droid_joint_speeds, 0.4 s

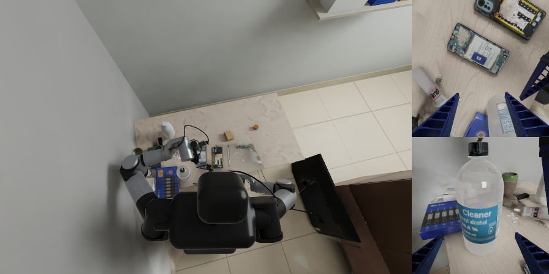R joints -28 -47 79 -103 -25 -18 -88, 211 78 109, 21 97 -14, 98 -22 0, 103. L joints -61 50 -56 -115 65 86 75, 337 87 147, 12 -17 -98, -87 -50 -2, 69. Camera 65 31 1279, 33 -2 -94, -2 -100 1

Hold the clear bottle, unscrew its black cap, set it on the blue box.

[0.00, 0.00, -0.01, 0.00, 0.00, 0.00, 0.00, 0.00, -0.12, 0.20, 0.09, -0.43, 0.33, 0.26, 0.09, 0.39]
